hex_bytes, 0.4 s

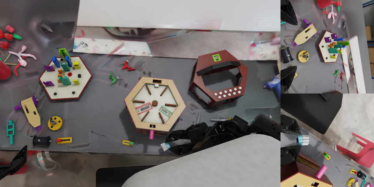R 105 868 91, -65 75 -8, -46 -32 83, 23. L -403 768 99, 26 59 77, 94 4 -35, 92. Camera 914, 0 95 31, 100 0 0

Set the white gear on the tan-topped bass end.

7CA7E38527E5821811FFF800800800800800800000
